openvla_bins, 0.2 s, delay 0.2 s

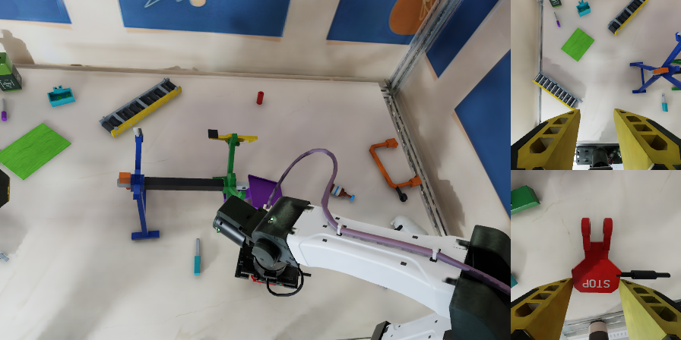R 22 204 662, -5 50 87, 98 17 -4, 59. L -390 29 472, -14 7 99, 99 0 14, 42. Camera 699, 12 -53 -84

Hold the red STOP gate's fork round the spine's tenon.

130 110 113 131 109 113 131 128 128 128 128 128 128 114
